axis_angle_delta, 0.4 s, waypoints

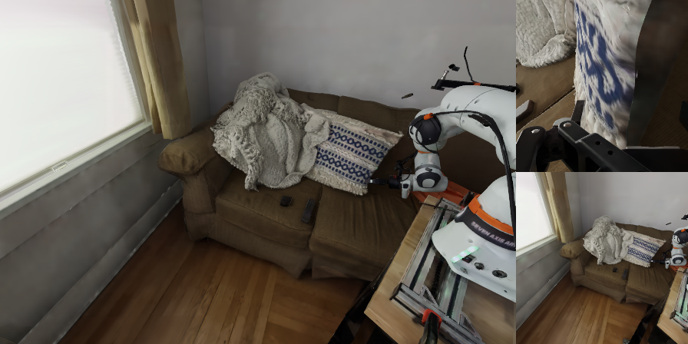R 438 390 76, -31 88 -37, 85 8 -53, 88. Camera -666 166 795, 57 56 -60, 74 -67 6

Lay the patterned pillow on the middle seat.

position: -0.3 1.6 -0.5; rotation: -0.92 -0.39 0.00 1.2
